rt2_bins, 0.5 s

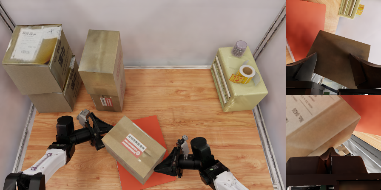R 172 -54 139, 12 90 -41, -47 -32 -82, 0. L 310 133 137, 43 -84 -33, 26 -24 94, 87. Camera -6 -5 1027, 49 1 -87, 0 -100 -1

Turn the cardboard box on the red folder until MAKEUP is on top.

0 133 116 148 124 123 136 255 121 126 152 169 167 158 0
